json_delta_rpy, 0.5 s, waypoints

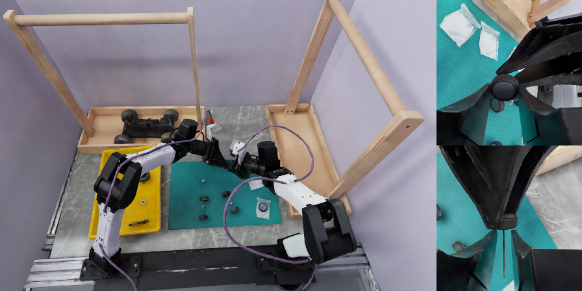R 323 -131 123, 47 77 -44, 88 -47 11, 19. L 339 -105 130, -11 -95 -30, -67 -15 73, 34. Camera -156 -49 972, 57 -3 -82, -5 -100 1

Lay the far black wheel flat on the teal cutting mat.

{"right": {"position": {"x": -10.6, "y": -15.9, "z": -13.3}, "rotation": {"roll": 7.9, "pitch": -4.6, "yaw": 1.1}, "grip": 0.23}, "left": {"position": {"x": -0.2, "y": 0.0, "z": 0.1}, "rotation": {"roll": 0.0, "pitch": 0.0, "yaw": -0.1}, "grip": 0.23}}
